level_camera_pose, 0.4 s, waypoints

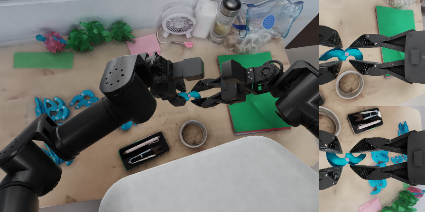R 111 804 241, -71 71 3, 4 0 100, 26. L 76 796 241, 47 88 -1, -2 0 -100, 26. Camera 920, 0 97 25, 100 0 0
R528701310429571503504500600026 L519699310547588499498500400026

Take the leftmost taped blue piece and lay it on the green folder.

R528701310429571502503500600000 L519699310547588499498500400018
